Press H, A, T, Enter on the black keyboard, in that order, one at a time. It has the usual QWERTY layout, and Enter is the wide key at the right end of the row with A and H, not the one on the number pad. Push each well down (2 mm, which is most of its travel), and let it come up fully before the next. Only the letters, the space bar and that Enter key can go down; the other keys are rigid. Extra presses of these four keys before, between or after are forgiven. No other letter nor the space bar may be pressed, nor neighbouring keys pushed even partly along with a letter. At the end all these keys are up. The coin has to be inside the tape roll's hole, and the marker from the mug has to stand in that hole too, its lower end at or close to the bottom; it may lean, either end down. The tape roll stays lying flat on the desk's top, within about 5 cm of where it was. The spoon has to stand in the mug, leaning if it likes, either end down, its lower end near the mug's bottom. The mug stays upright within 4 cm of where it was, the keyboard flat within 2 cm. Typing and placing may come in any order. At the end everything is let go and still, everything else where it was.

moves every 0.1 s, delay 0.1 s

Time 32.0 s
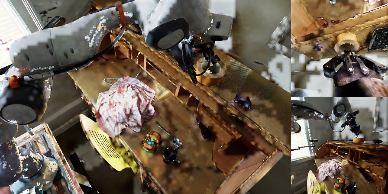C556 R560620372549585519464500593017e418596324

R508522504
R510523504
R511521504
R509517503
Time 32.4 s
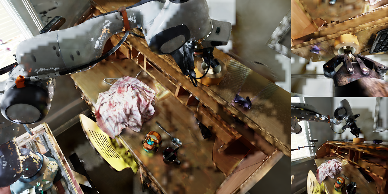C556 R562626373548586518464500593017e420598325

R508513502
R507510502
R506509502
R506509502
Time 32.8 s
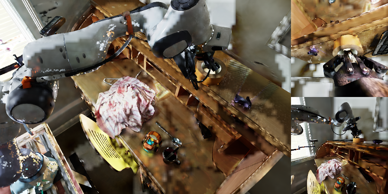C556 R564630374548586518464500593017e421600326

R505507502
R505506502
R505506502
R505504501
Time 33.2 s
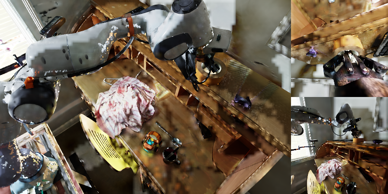C556 R565632375548586518464500593017e422600326

R504503501
R504502501
R503500501
R503500501
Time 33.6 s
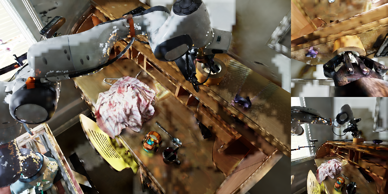C556 R565633375548586518464500593017e422601327

R503500501
R502501500
hold
hold
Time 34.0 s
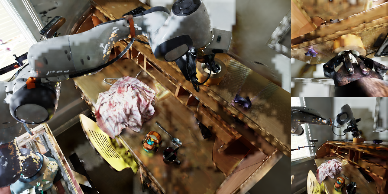C556 R566633375549585519465500594017e422601327

hold
hold
R498499500
R498499500
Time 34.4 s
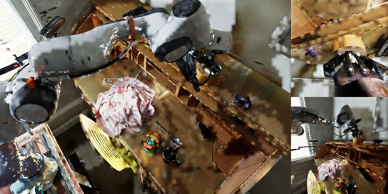C556 R567633375549585519464500593017e422601327

R498499500
R498499500500500500514
R498499500500500500511
R498499500500500500511
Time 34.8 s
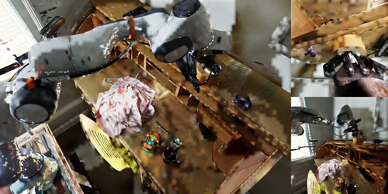C556 R567633375549585519464500593021e422601327

R498499500
R498499500
R498499500
hold
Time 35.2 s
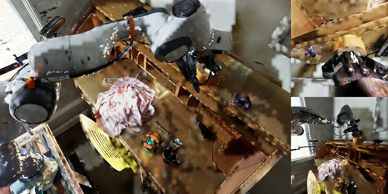C556 R566633375549585519464500593028e422601327

hold
hold
hold
hold
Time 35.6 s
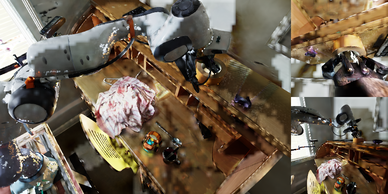C556 R566633375549585519464500593028e422600326

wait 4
R499497499500500500472
R498494499500500500472
R495487498500500500475
R492480496499500500485
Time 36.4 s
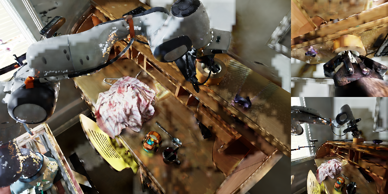C556 R566632375549585519464500593010e421600326

R488472495499500500495
R484467493
R481465494
R480465495498499501500
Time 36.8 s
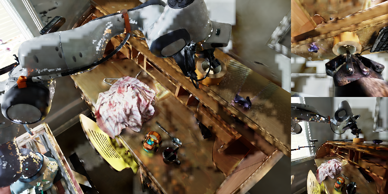C556 R563624375551584521463500593000e419597325

R477471505496496500500
R475477515495492498500
R473487526494489496500
R471495532494486495500
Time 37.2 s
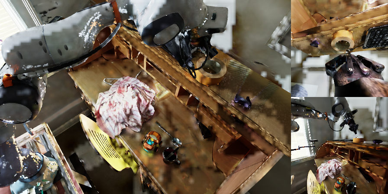C556 R557614377551583522458502591000e415593324

R474499530494487495500
R474501531495486495500
R474501531495485494500
R475500530495486494500
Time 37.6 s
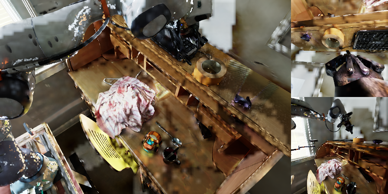C556 R549613389553581526445509583000e409590325

R473501532495486494500
R472501533495486494500
R473501533495486494500
R473502533495486494500
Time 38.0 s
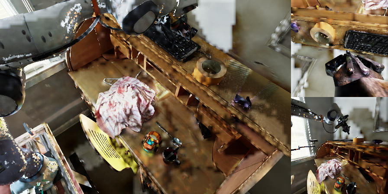C556 R541613400553579531434516573000e404587325

R474502534495487494500
R475503534495487493500
R483502522497491495500
R483502522497491495500
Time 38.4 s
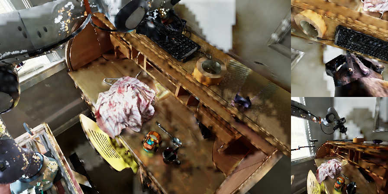C556 R533614412553577535425523562000e400585325

R483502524496491495500
R479502530496489494500
R484501523497492496500
R484502524497491495500
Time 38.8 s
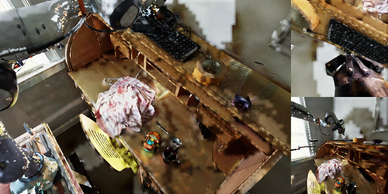C556 R526615421553575539420529553000e398585326

R484502525496491495500
R481502530496489494500
R486501523497492495500
R485501524497492495500
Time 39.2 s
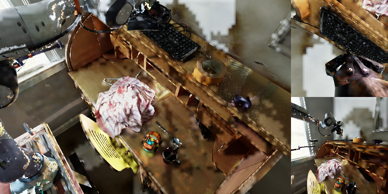C556 R520616431552574543416534543000e397585327

R485502526496491495500
R482502532496489494500
R488501524497492495500
R489502526497492495500
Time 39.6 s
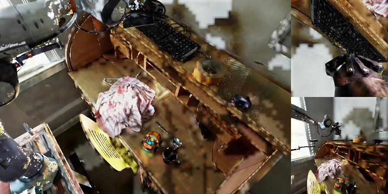C556 R512617440550573546414539532000e395585328

R490504529497491494500
R489504532497490494500
R493504528497492495500
R496504525497494495500
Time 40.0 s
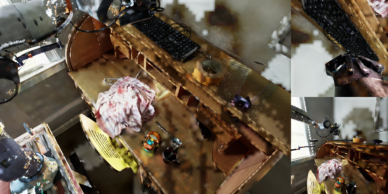C556 R505617448548572550413543522000e394585329

R500503522498495495500
R502501521498496496500
R503501519498496496500
R505500517499497497500
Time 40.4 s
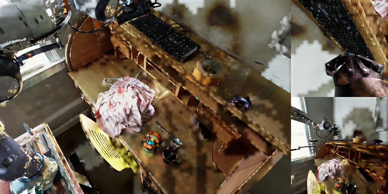C556 R500619454547572552413547515000e394586331

R507499515499498497500
R508499514499498497500
R509499514499499497500
R509499514499499497500
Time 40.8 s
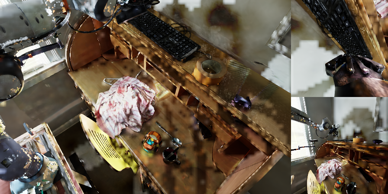C556 R498619457546572553413548511000e394586332

R509499514
R510499511
R511499509
R513499507
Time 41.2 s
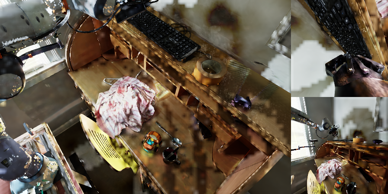C556 R497619459546571553413549509000e394586333

R513499506
R513499506
R513499505
R512498504
